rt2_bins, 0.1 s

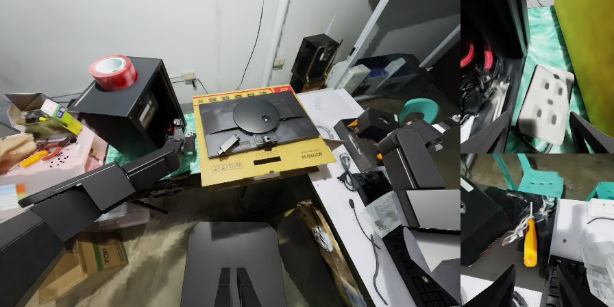R 497 -599 193, 23 -69 -69, -94 -33 1, 41. L 613 240 44, 72 6 -69, 6 -100 -2, 62. Base. Camera 218 27 626, 49 0 -87, 1 -100 1

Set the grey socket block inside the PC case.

0 128 128 128 128 128 128 147 129 130 125 129 127 128 96 128 128 128
